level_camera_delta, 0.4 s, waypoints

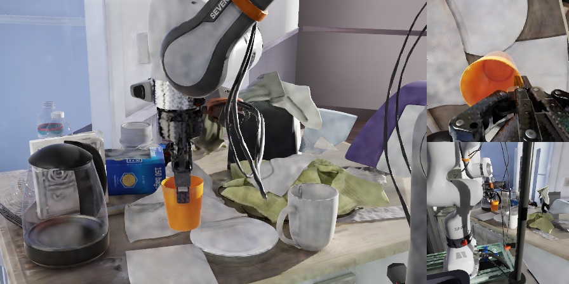R -53 362 887, 2 100 9, 8 8 -99, 4. Camera 492, 0 29 96, 100 0 0

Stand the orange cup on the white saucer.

R593516537503498504496
